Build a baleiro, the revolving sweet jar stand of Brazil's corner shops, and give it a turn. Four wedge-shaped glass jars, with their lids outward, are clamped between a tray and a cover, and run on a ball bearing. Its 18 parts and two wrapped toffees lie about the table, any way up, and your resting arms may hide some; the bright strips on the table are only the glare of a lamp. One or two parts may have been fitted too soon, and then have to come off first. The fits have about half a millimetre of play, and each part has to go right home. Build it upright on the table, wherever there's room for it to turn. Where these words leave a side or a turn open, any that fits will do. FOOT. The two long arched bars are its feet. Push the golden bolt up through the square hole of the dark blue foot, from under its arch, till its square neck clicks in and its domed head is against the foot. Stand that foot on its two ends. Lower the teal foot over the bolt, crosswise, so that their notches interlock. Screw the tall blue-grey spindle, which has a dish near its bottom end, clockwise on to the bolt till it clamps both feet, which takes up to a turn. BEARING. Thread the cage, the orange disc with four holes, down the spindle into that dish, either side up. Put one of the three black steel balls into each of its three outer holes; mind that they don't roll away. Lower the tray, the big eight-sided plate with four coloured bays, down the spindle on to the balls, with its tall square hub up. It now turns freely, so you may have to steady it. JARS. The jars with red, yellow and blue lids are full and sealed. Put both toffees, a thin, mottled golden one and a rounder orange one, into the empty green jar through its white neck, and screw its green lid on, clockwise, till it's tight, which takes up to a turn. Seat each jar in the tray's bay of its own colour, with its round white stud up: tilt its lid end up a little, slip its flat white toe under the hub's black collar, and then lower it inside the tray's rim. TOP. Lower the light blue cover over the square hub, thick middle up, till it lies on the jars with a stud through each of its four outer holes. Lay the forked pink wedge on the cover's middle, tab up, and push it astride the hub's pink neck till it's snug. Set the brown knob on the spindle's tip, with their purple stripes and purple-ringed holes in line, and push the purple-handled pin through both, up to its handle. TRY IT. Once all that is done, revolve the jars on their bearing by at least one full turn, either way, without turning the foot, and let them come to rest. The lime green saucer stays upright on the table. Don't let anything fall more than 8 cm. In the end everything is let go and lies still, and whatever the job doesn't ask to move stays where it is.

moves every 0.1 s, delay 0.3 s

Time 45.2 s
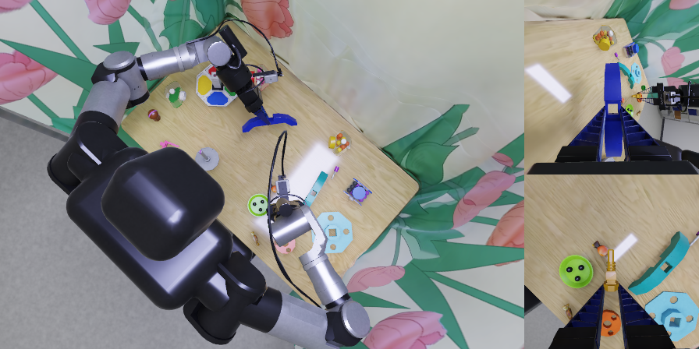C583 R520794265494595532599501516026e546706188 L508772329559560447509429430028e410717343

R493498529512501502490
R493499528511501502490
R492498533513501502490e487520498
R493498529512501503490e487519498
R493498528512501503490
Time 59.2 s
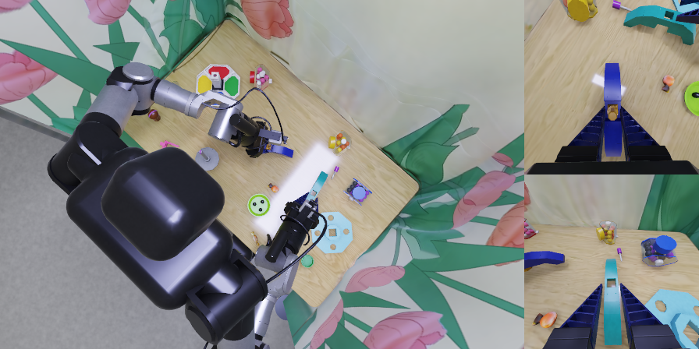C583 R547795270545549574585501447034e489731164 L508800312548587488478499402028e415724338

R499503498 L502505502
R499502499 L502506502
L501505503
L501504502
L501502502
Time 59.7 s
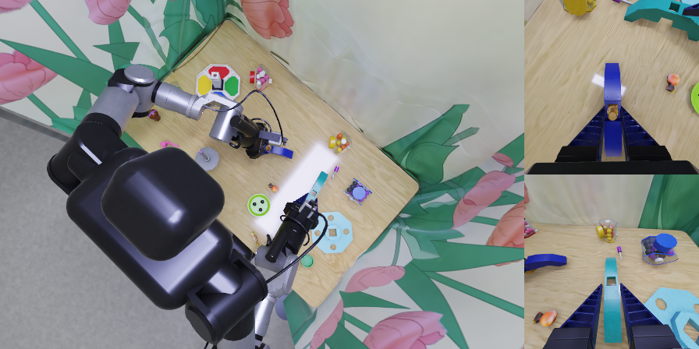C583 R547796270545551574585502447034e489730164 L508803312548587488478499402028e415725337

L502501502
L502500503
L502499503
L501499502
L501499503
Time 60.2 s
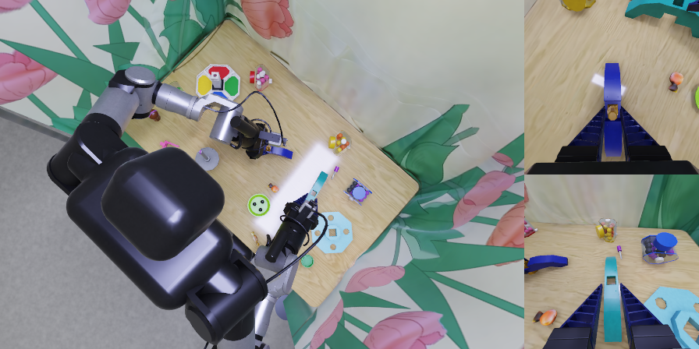C583 R547797270545551574585502447034e489730164 L508805312548587488478499402028e415726337

L501499502
hold
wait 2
R500500500500500500519 L501500501501500500524
R500500500500500500519 L501500501501500500524
R500500500500500500512 L500500500500500500520
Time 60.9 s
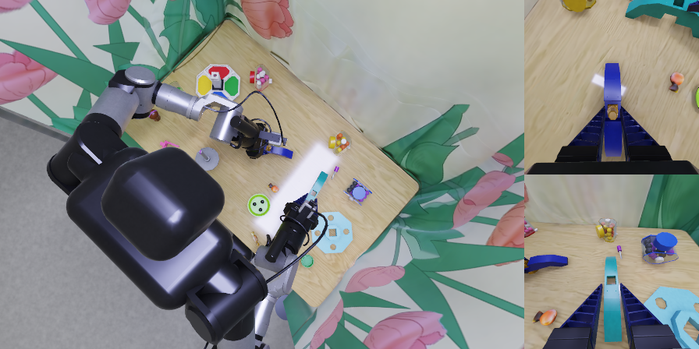C583 R547797270545551574585502447034e489730164 L508804312549587488478499402028e415726337

hold
hold
hold
hold
R494496490495500503500 L493487501
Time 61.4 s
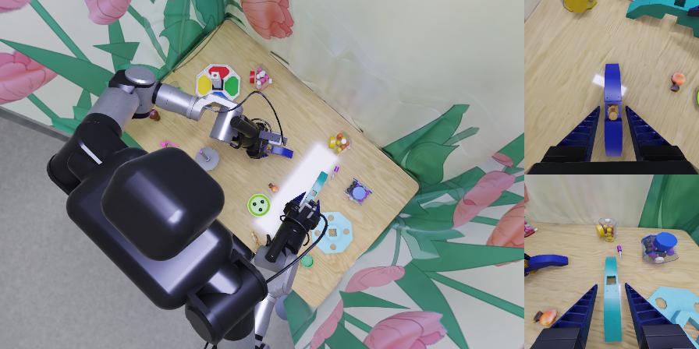C583 R546797269545552573585501447053e491729162 L507804313549587489478500402050e413724338

R488492480489500507500 L485474503
R488489483491500506500 L487474502
R491492490492499505500 L483477498500498503500
R492498491491500506500 L477476495500496506500
R495496494492499505500 L478474494500497505500
R497497499496499502500 L477476494500495505500
R500497502 L474478493500494507500
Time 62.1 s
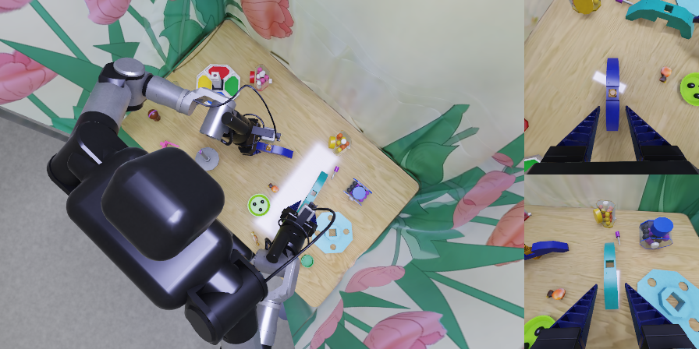C583 R542795261539568562584501446053e496724158 L499793313545589491482499402050e409720341

R500498502 L473477491500494508500
R500498502 L485485495500497504500e499499500
R500498501 L484485495500497504500e499500500
R500498501 L475483493500494507500
L473478492500494508500
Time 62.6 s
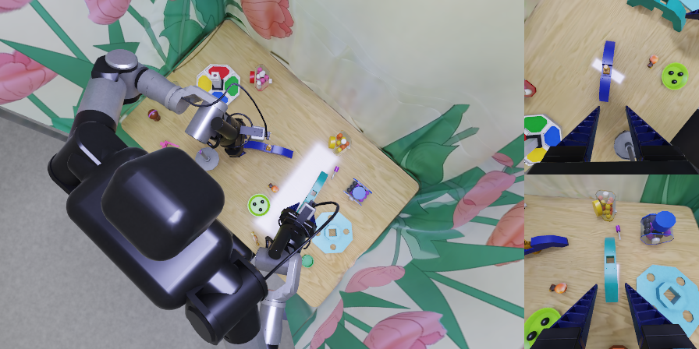C583 R541795260537572559584501446053e500724159 L487782311535593495492497400050e408716344

L485485496500497504500
L484485496501496504500
L475482494501494507500
L473477492500494508500e509477511
L485486496500497504500e507475512
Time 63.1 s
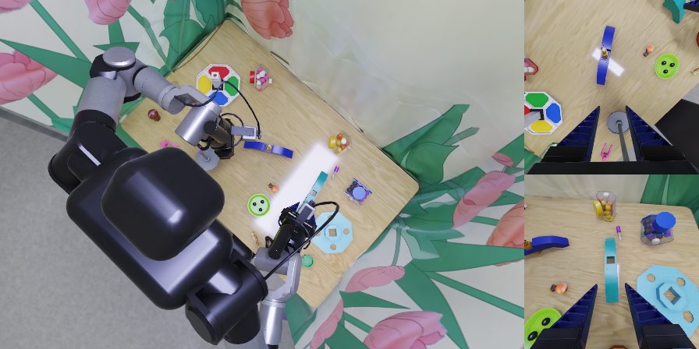C583 R541795260537571560585501447053e500724159 L475775308524597498503497400050e409713346

L485486498501497504500
L477484494500495507500
L479482495501496506500
L483486496501496504500e506474508
L492492497e504471509
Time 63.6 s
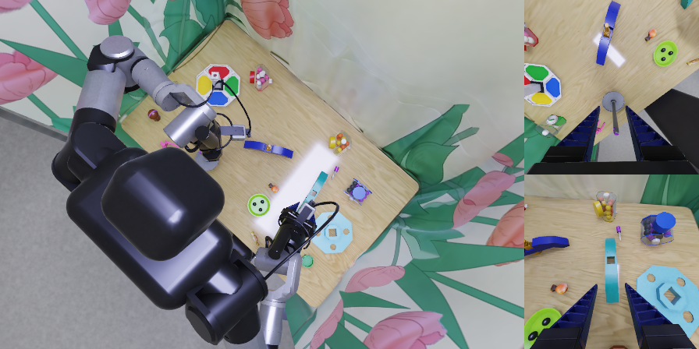C583 R541795260537571560585501447053e500724159 L464766305512599499513497401050e411705349

L491496500501499503500
L488497497500498504500
L488497498500498503500
L490498498500498502500e502479504
L492498498500498502500e503475505
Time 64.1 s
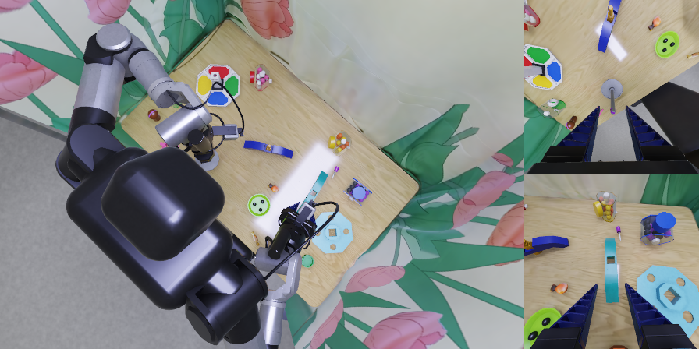C583 R541795260537571560585501447053e500723158 L457762303506600500519499402050e414697352

L493498500501499502500
L494499499501500502500
L493499498500499502500
L493498498500499502500e502486502
L495499499e502483502
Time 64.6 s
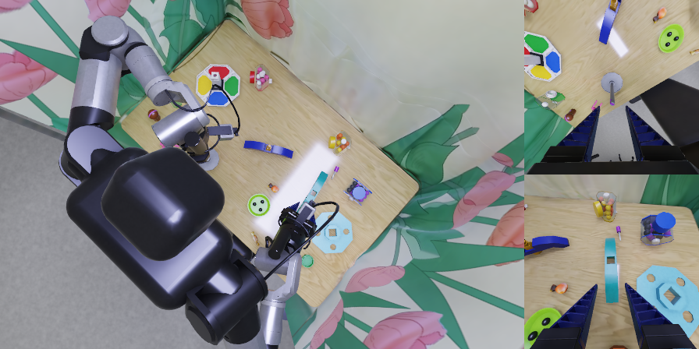C583 R541795260537571560585501447053e500723158 L453761303502600500522500403050e414690353

L498500500
hold
hold
hold
hold
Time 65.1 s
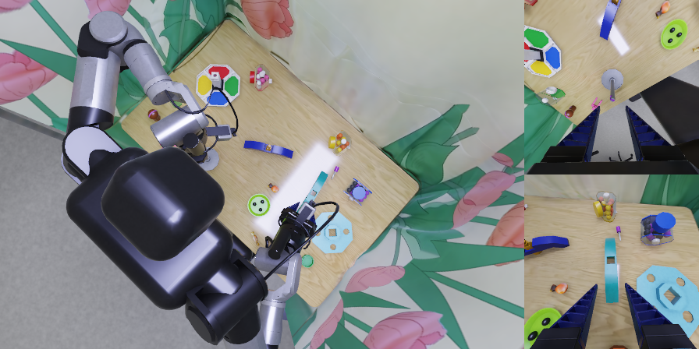C583 R541795260537571560585501447053e500724159 L452761302501600501523500403050e415687353

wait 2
R504507506
R507512511
R505512511
R504511509
R503510508
R502509507
R501506505
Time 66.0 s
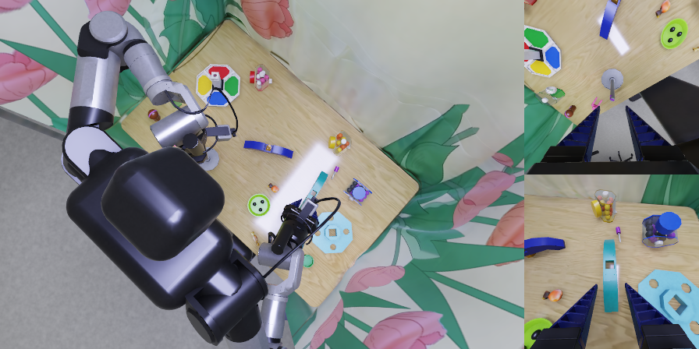C583 R544799264537571560585501447053e501727162 L452761302501600501523500403050e415687353

R501505504
R500506504
R500506504
R501506504
R501505504
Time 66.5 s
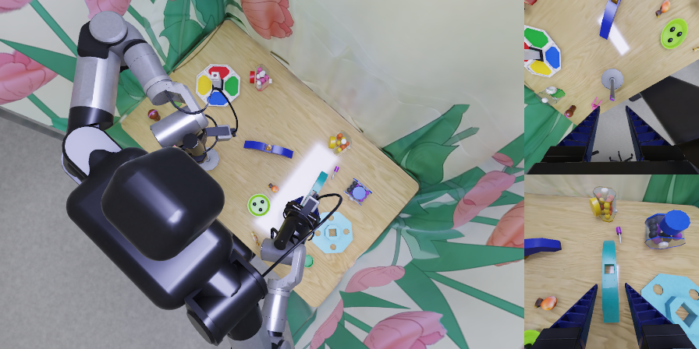C583 R545801266537571560584501446053e503729165 L452761302501600501523500403050e415687353

R500504503
R499503502
R498502501
R498502501
R498501501
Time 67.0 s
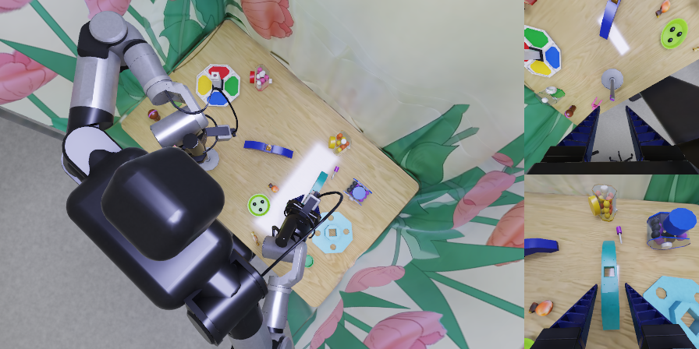C583 R546803267537571560584501446053e503730167 L452761302501600501523500403050e415687353

R498501501
hold
hold
hold
hold
R500501500501500500460
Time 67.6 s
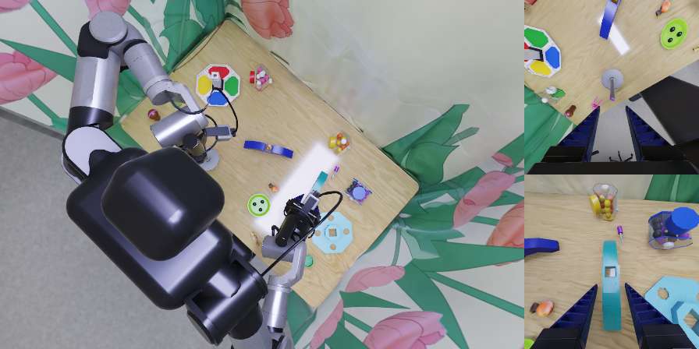C583 R546803268537571560585501447053e503731167 L452761302501600501523500403050e415687353

R500500500501500500460
R500500499500500500460
R500500499500500500473
R500500499500500500472
R500500500500500500472
R500484500
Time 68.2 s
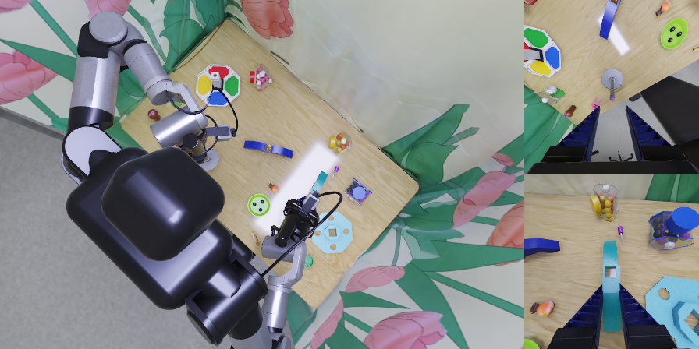C583 R545803268537571560585501447028e503730166 L452761302501600501523500403050e415687353

R499468501
R491467514501497500490
R482477523501495500490
R479483525501494499490
R477488526501494499490
R475492528501494500490
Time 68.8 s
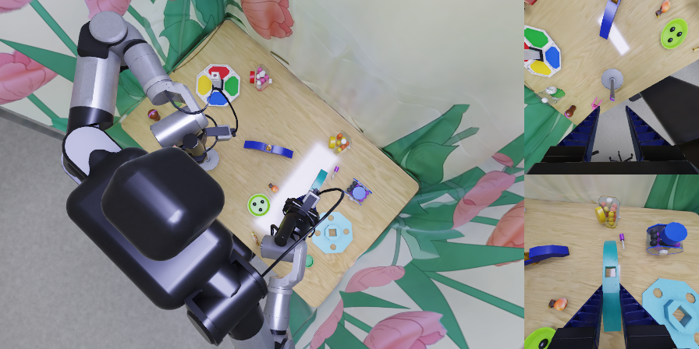C583 R541793272534572561587501450028e505731168 L452761302501600501523500403050e415687353

R474493530501493500490
R482494522501495500490
R482494521501495500490e495511515
R478494525501494500490e493513519
R474493529502494500490
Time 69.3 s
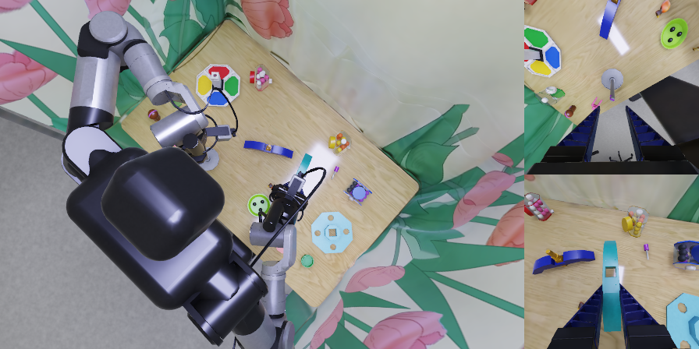C583 R530790283528572564591502458028e505736175 L452761302501600501523500403050e415687353

R483496520501496499490
R482496520500495500490
R478495524500494500490
R476494527501494500490
R482496520501496500490
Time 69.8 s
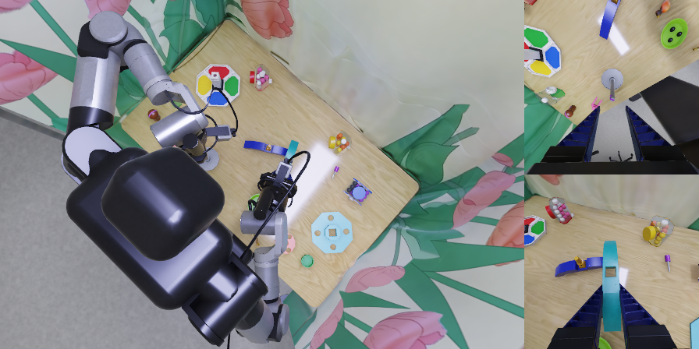C583 R519788295522572566594501467028e503742185 L452761302501600501523500403050e415687353

R486499516501496499490
R488502514500497499490
R489503513500497500490
R492502510
R494501508
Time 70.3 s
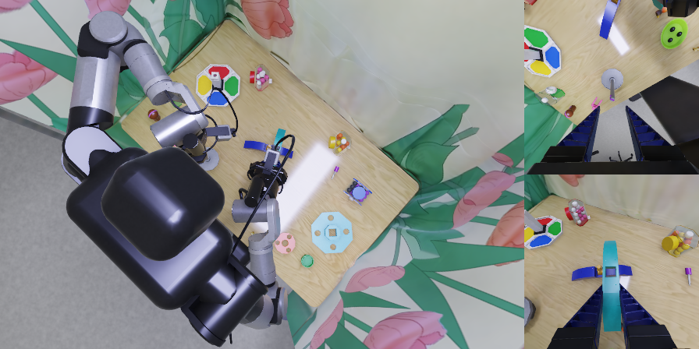C583 R511787303518571568596501473028e502744193 L452761302501600501523500403050e415687353

R494500508501498500490
R495500507
R496500506
R496500506500499499490
R496500506
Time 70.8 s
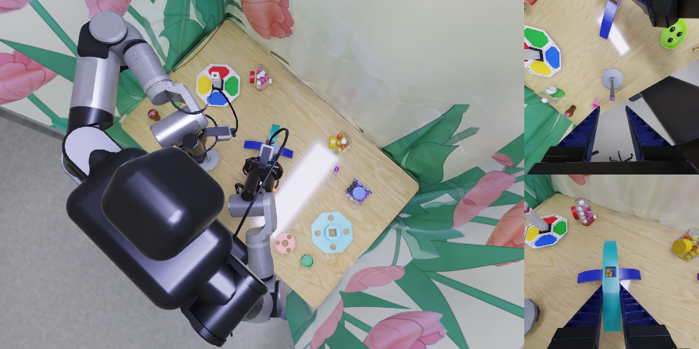C583 R508789307515571568597502476028e502746197 L452761302501600501523500403050e415687353

R496500505501499500490
R498499503e507499501
R499499502e507499501
hold
hold
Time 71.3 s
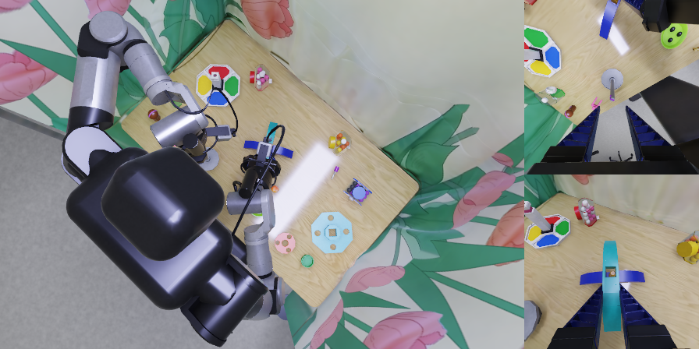C583 R506789308515571569597502477028e501746198 L452761302501600501523500403050e415687353

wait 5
R502504500
R503508500501499500490
R503513498
R502515498
R501510498
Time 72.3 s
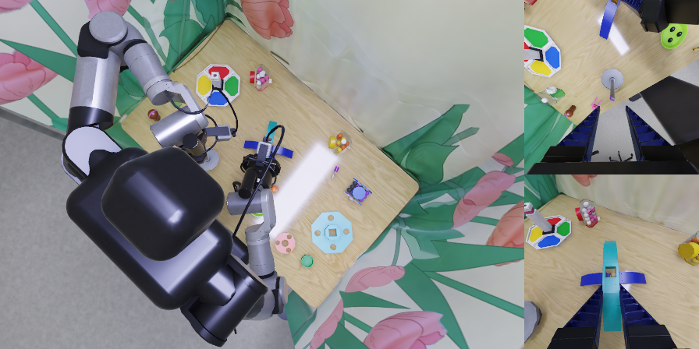C583 R506790309514570570598502478028e503745198 L452761302501600501523500403050e415687353

R500508499
R500508499
R500509499
R499507499
R499506499
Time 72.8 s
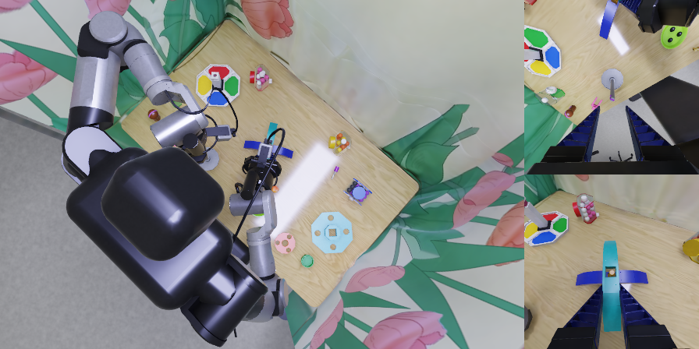C583 R507795309514570570598502478028e503745196 L452761302501600501523500403050e415687353

R499506499
R499504500
R499504500
R499505500
R500504499
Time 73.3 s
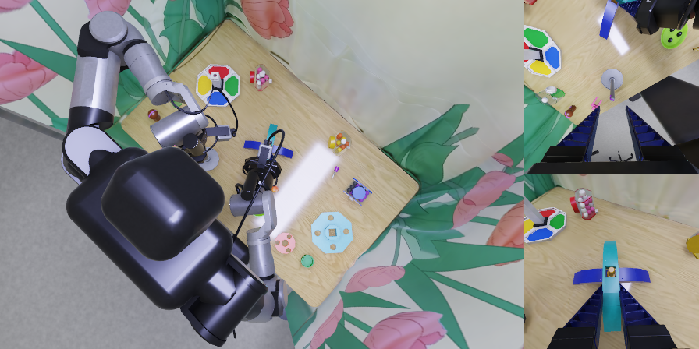C583 R507798308514570570598502478028e503745196 L452761302501600501523500403050e415687353

R499502499
hold
hold
hold
R500503500
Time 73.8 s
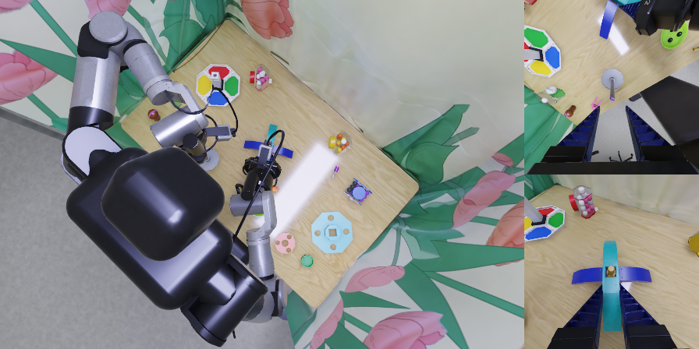C583 R507799308514570570598502478028e502745196 L452761302501600501523500403050e415687353

R500505500
R500506500
R499506500
R500506500
R500506500
R500506500
R500506500
